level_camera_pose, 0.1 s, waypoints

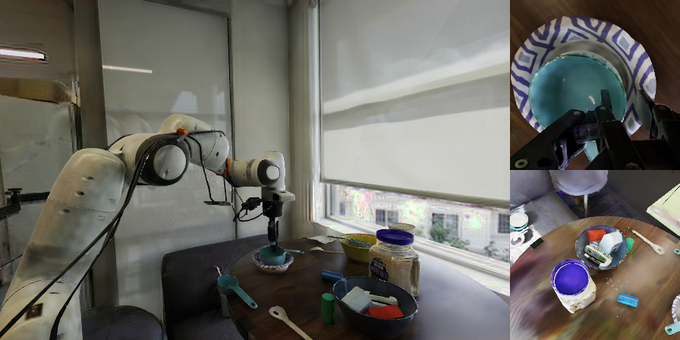R 62 340 884, -2 99 -11, 19 12 98, 30. Camera 397, 0 6 100, 100 2 0
R516585471498599489519512598030

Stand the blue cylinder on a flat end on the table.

R516580471498599489518511598030
